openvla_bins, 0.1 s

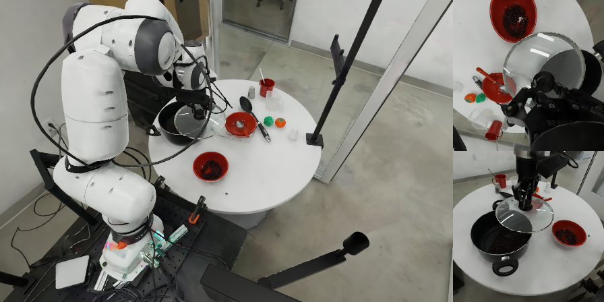R -125 -177 1131, -2 60 80, -98 -18 12, 46. Camera 979, 0 -60 -80

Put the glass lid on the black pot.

120 125 131 128 128 128 17
